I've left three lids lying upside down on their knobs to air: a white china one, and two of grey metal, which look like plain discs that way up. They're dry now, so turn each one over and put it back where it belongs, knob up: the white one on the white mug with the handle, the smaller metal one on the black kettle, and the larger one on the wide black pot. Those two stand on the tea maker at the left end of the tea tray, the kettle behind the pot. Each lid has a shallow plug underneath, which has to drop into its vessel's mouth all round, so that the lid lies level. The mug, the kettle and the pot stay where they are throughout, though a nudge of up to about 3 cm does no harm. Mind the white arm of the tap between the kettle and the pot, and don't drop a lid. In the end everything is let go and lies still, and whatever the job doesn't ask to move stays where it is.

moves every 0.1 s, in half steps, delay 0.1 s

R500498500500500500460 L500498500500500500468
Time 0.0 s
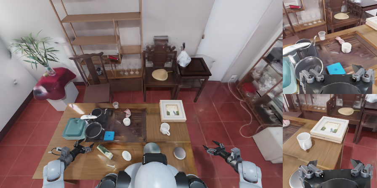C550 R623751337473562574594501534090e617716198 L396747341528559575593503463090e403714199

R500498500500500500460 L500498500500500500468
R500498500500500500460e504472496 L500498500500500500477e496472496
R500498500500500500474e504472496 L500498500500500500494e496472496
R502502498498500500486
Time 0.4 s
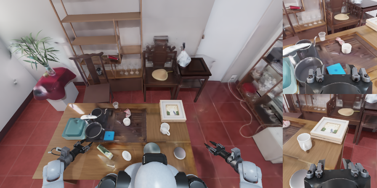C550 R623751337473562574594501534044e617715197 L396746341528559576593503463059e403712199

R500498500500500500495
hold
hold
hold
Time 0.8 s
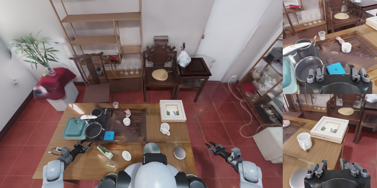C550 R623750337473562574594501534035e618714198 L396746341528559575593503463059e403711199

R494506501500500504500e504496502
R474522504497498518500e511494509
R450546504489494535500e523490518
R434566500484494551500e534488527
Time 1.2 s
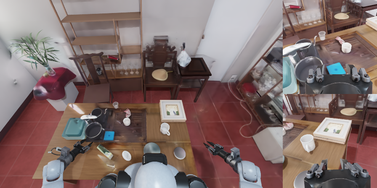C550 R619753338466560572593510536035e619713199 L396746341528559575593503463059e403710199

R422578493479496562500e537484533
R421588485472500568500e541482538
R426594478466506571500e544482546
R438600471460510569500e544480550
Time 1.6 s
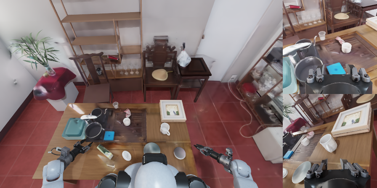C550 R603766337439548563577556532035e627710206 L396746341528559575593503463059e403710199

R457608462457514563500e544480554
R474608456455520556500e540482554
R488608449454522548500e534482549
R501604446457520537500e530486547
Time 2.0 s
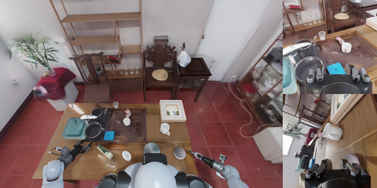C550 R594785331427535560545589503035e636706216 L396746341528559575593503463059e403710199

R508590449464518525500e523488540
R512570457473514516500e516490529
R508544471483508509500e511494517
R503518486494504503500e503496506
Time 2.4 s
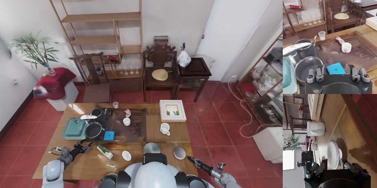C550 R596800323428536560528593478035e640704224 L396746341528559575593503463059e403710199

R500504496
hold
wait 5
R481510516e503510510
R446524546498502502500e511528533
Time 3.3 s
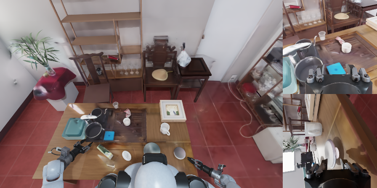C550 R596802323429536560527593476035e641704225 L396746341528559575593503463059e403710199

R435522553e513530539
R460506527e506516521
R489500507
hold
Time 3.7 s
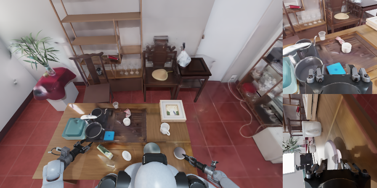C550 R587806329429536561526593475035e643708230 L396746341528559575593503463059e403710199

hold
hold
R500500502500500500465
R500498502500500500465
R500498500498500500477e512482525
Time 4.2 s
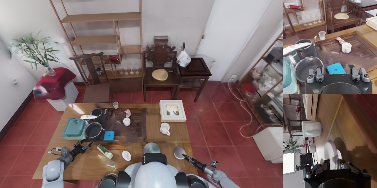C550 R587805330429535561525593475019e643707231 L396746341528559575593503463059e403710199

R502502498498500498485e515476531
R500494496498498498485
R500486496498500500485
R489464511513494493490
